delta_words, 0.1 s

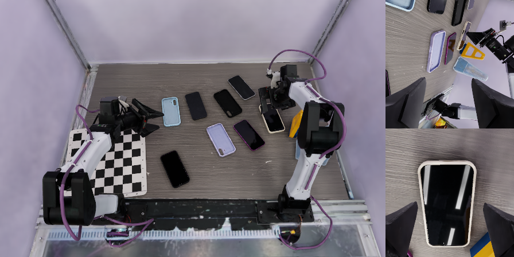R 335 909 601, -8 91 40, 98 0 18, 89. L -150 789 476, 63 52 57, 35 -85 39, 60. Camera 953, -2 87 48, 100 2 0

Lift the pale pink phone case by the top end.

R left 3 down 15 near 2 tipaway 0 open 1 L right 0 tipaway 0 open 1
